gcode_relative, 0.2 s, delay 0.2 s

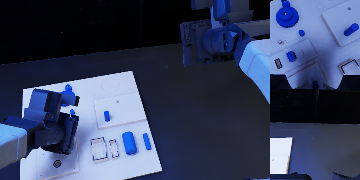R 337 -247 228, 74 2 -68, 2 -100 -1, 74. L 250 137 37, 47 -23 -85, -41 -91 2, 32. Camera -122 5 725, 61 -11 -78, -18 -98 0

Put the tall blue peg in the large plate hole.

T2 G91 G1 X6.9 Y-10.2 Z24.7 A0.3 B0.2 C-0.8 S33.6
